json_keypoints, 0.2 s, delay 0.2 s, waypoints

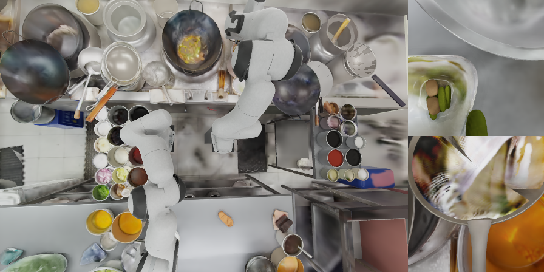R 612 -303 239, 5 0 -100, -2 -100 0, 11. L -730 226 168, 4 3 -100, 51 86 4, 8. Camera -89 -3 1053, 7 -8 -99, 0 -100 8
{"right": {"points": [606.0, -302.6, 359.3, 612.0, -287.6, 239.4, 611.4, -318.5, 239.5]}, "left": {"points": [-734.8, 222.7, 288.1, -722.5, 238.1, 168.9, -737.0, 213.6, 167.6]}}

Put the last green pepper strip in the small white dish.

{"right": {"points": [606.1, -303.2, 359.4, 611.8, -293.1, 239.5, 611.6, -313.1, 239.5]}, "left": {"points": [-747.3, 149.8, 270.6, -741.6, 163.8, 150.7, -752.1, 136.7, 150.6]}}
